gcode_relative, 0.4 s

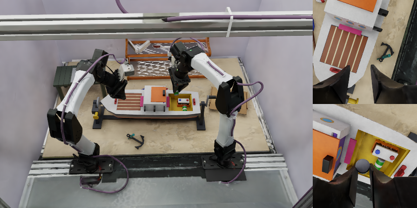R 299 -100 204, 27 25 -93, 30 -94 -17, 21. L 227 149 259, 19 -69 -70, -96 -28 1, 36. Camera -638 29 1172, 66 -2 -75, -4 -100 0

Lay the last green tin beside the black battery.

T1 G91 G1 X-19.7 Y0.9 Z-9.6 A-3.9 B6.2 C-6.1 S0.0
T2 G91 G1 X0.0 Y0.0 Z0.0 A0.0 B0.0 C0.0 S36.3
